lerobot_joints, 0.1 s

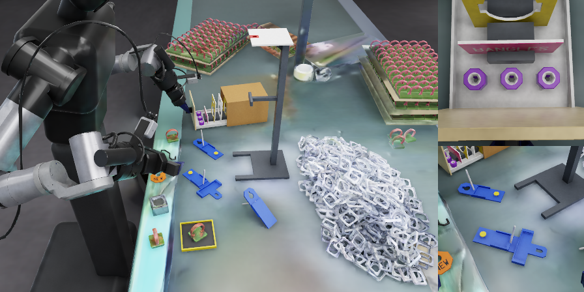R joints 26 -43 -35 -135 -106 75 -145, 250 -225 271, 43 75 -50, 87 -50 0, 103. L joints 18 22 0 -133 12 77 70, 281 313 63, 49 9 -86, 18 -98 0, 9. Camera 384 -1032 962, 1 78 -63, 100 -2 -1
{"right_j1.pos": 25.7, "right_j2.pos": -42.7, "right_j3.pos": -35.1, "right_j4.pos": -134.7, "right_j5.pos": -106.1, "right_j6.pos": 74.6, "right_j7.pos": -145.3, "right_grip.pos": 100, "left_j1.pos": 18.2, "left_j2.pos": 21.9, "left_j3.pos": -0.1, "left_j4.pos": -133.2, "left_j5.pos": 11.7, "left_j6.pos": 77.0, "left_j7.pos": 69.6, "left_grip.pos": 9}

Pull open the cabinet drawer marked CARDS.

{"right_j1.pos": 25.7, "right_j2.pos": -42.7, "right_j3.pos": -35.1, "right_j4.pos": -134.7, "right_j5.pos": -106.1, "right_j6.pos": 74.6, "right_j7.pos": -145.3, "right_grip.pos": 100, "left_j1.pos": 20.4, "left_j2.pos": 21.6, "left_j3.pos": -0.6, "left_j4.pos": -134.2, "left_j5.pos": 11.3, "left_j6.pos": 76.7, "left_j7.pos": 69.5, "left_grip.pos": 0}
